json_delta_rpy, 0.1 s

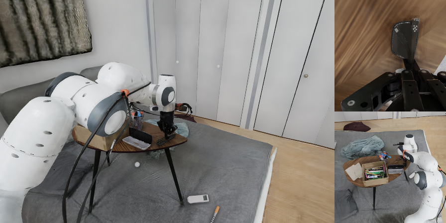R 701 -108 26, 0 1 -100, -28 -96 0, 6. Camera -84 -475 567, 83 38 -41, 42 -91 -1

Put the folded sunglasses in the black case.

{"arm": {"position": {"x": 0.2, "y": 0.1, "z": 8.9}, "rotation": {"roll": -0.1, "pitch": -0.2, "yaw": -1.4}, "grip": 0.00}}
